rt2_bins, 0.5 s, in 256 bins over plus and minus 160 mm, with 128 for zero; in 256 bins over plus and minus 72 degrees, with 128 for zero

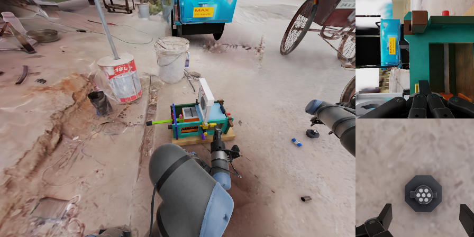R 621 -860 88, 19 -19 -96, -68 -74 1, 85. L 547 -180 165, 99 -9 -5, -5 0 -100, 0. Camera 94 4 750, 66 6 -75, 6 -100 -3

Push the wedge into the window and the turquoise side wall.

0 128 128 128 128 128 128 6 125 124 128 128 128 128 255
